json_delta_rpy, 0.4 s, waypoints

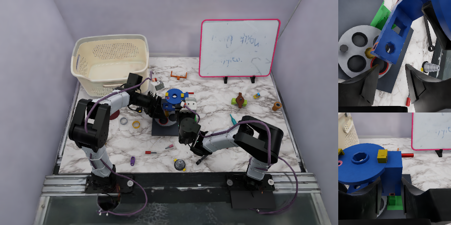R 315 -25 161, 100 -3 -1, -3 -100 2, 34. L 303 75 94, 1 -86 -51, -74 -34 58, 52. Camera -168 55 940, 49 -1 -87, -1 -100 1

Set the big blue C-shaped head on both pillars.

{"right": {"position": {"x": 0.1, "y": 0.2, "z": -9.8}, "rotation": {"roll": 0.0, "pitch": -0.2, "yaw": 0.3}, "grip": 0.00}, "left": {"position": {"x": 0.4, "y": -0.5, "z": 0.7}, "rotation": {"roll": 0.0, "pitch": 0.0, "yaw": 0.1}, "grip": 0.57}}
